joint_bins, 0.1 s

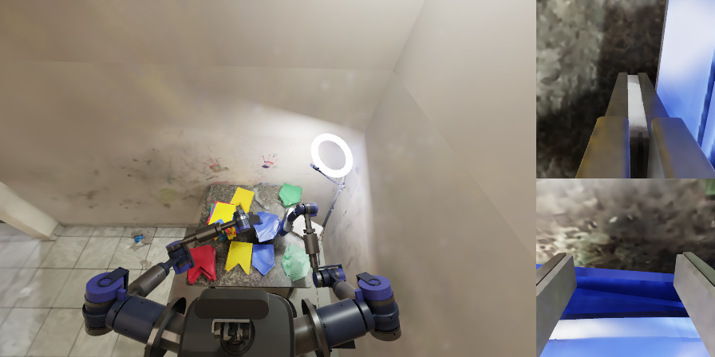R joints 128 -92 -81 -76 10 104 121, 528 -162 75, 10 27 -96, -95 32 0, 50. L joints 38 92 -32 -67 -29 80 -64, 563 12 81, 31 -19 -93, -11 -98 16, 0. Camera -96 -66 1356, 63 -1 -78, 1 -100 2

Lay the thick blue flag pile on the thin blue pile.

127 128 128 126 129 129 127 143 130 128 128 124 130 130 125 0
